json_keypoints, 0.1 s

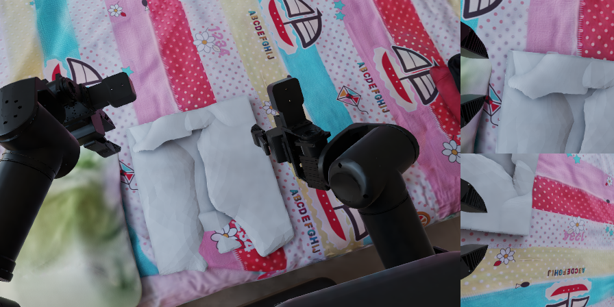R 433 -128 126, 60 7 -79, 9 -100 -2, 40. L 528 196 102, 0 -18 -98, -100 0 0, 45. Camera 160 54 929, 29 -10 -95, -34 -94 0
{"right": {"points": [360.3, -137.1, 220.9, 430.1, -98.4, 126.3, 435.4, -158.6, 124.9]}, "left": {"points": [528.7, 217.1, 220.1, 495.7, 195.9, 102.1, 560.9, 195.7, 101.9]}}

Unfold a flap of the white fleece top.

{"right": {"points": [358.4, -107.4, 219.0, 425.5, -71.7, 121.4, 429.1, -131.5, 120.5]}, "left": {"points": [531.5, 246.2, 230.3, 498.4, 222.1, 112.8, 564.0, 221.3, 112.8]}}
